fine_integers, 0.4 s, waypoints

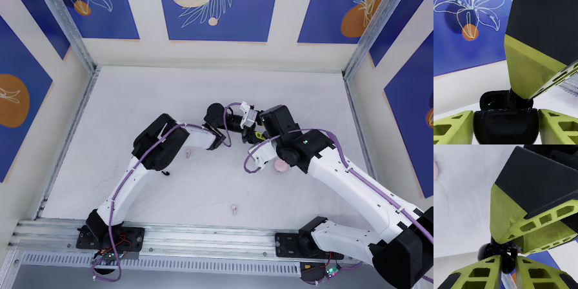R 290 -201 184, 68 -7 -73, 58 66 48, 12. L 315 -194 161, -32 -93 16, -94 30 -15, 50. Camera -132 -38 836, 50 3 -86, 4 -100 -1
29043,-20133,18425,10168,21850,3171,1243,31484,-19447,16121,7776,-12952,11387,5007

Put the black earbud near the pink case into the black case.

29234,-20010,17899,10296,21807,2997,834,31486,-19447,16123,7765,-12958,11414,4472
